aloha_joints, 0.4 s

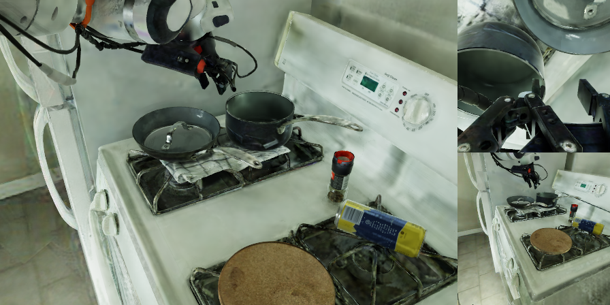R joints 35 29 -13 -83 3 134 7, 729 324 171, 38 10 -92, -27 96 0, 46. Camera 216 -362 594, 51 63 -58, 78 -63 0
[0.610, 0.505, -0.224, -1.445, 0.049, 2.345, 0.120, 0.52]

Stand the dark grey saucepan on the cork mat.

[0.570, 0.636, -0.215, -1.265, 0.073, 2.303, 0.126, 0.52]
